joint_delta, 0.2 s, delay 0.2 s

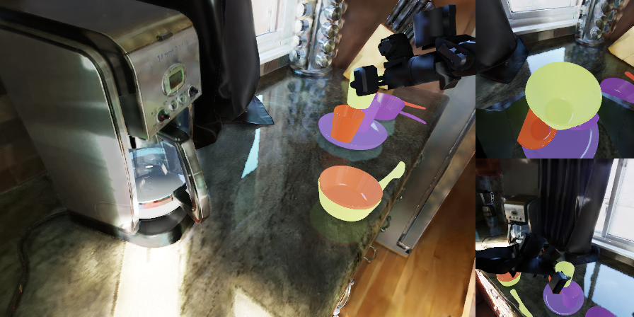R joints -24 81 61 -11 0 0, 397 -181 158, 78 -36 -50, -42 -91 0, 70. Camera 188 545 427, 52 -60 -60, -75 -66 2

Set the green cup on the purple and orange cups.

R500500493506500501465
